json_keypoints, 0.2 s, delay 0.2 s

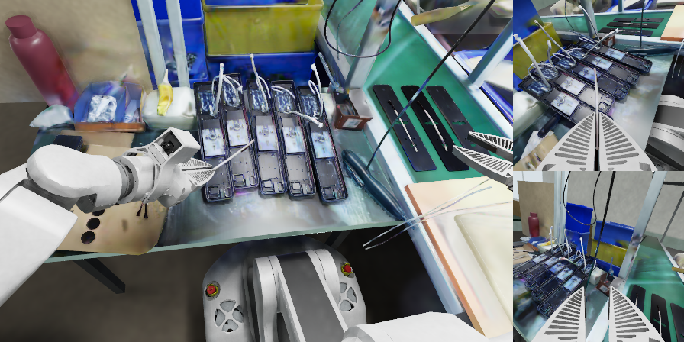R 343 -315 251, 85 38 -35, 47 -86 20, 40. L 412 212 153, 48 -53 -70, -84 -50 -20, 3. Camera 35 212 706, 54 -16 -82, -17 -98 7
{"right": {"points": [240.8, -360.9, 293.2, 329.4, -289.4, 244.9, 357.4, -341.2, 256.8]}, "left": {"points": [354.9, 275.3, 237.8, 402.6, 206.3, 151.2, 422.2, 218.1, 155.7]}}

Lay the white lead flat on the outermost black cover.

{"right": {"points": [233.8, -270.2, 260.7, 307.9, -181.1, 217.0, 345.9, -226.4, 231.5]}, "left": {"points": [357.9, 227.8, 247.1, 392.8, 151.5, 160.8, 411.4, 156.3, 166.3]}}
